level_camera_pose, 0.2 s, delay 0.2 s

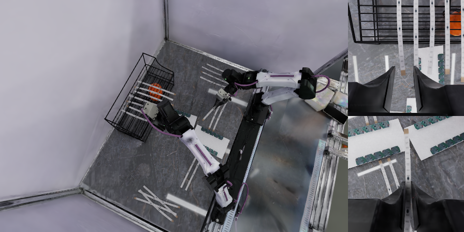R 247 1014 386, -61 52 -60, -71 -3 70, 8. L -79 928 268, -61 74 29, 41 -2 91, 31. Camera 1142, 1 95 31, 100 -1 0
R562753347439552440429497570008 L480732317439574529541498591031

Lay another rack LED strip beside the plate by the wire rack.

R573765341453551428417501555000 L477731317437574522534500594032
